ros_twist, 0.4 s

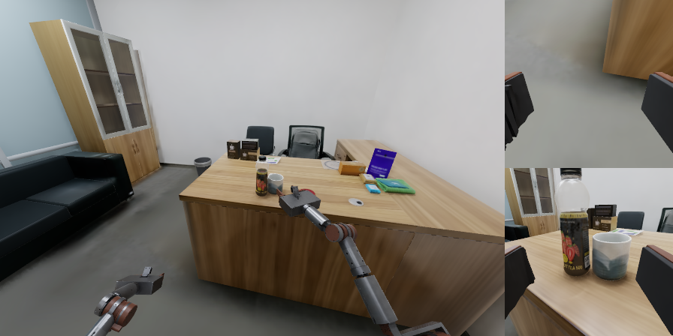R 825 -158 124, 92 39 0, 39 -92 -1, 72. L 666 466 -247, 75 2 -67, 0 -100 -4, 72. Base. Camera 139 2 550, 91 0 -41, 0 -100 0

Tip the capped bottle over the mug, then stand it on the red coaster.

right_twist: {linear: {x: 0.000, y: 0.000, z: 0.000}, angular: {x: 0.00, y: 0.00, z: 0.00}}
right_gripper: {position: 0.072}
left_twist: {linear: {x: 0.000, y: 0.000, z: 0.000}, angular: {x: 0.00, y: 0.00, z: 0.00}}
left_gripper: {position: 0.072}
cmd_vel: {linear: {x: 0.049, y: 0.000}, angular: {z: 0.097}}
